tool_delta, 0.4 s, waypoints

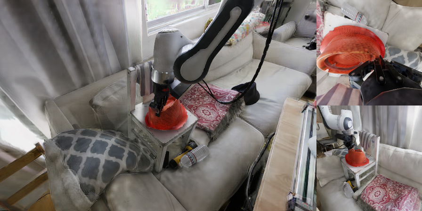R -29 502 479, -15 98 -13, -50 -19 -84, 9. Camera 900, -4 69 73, 100 6 0

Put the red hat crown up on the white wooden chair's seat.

R494496504503497501499
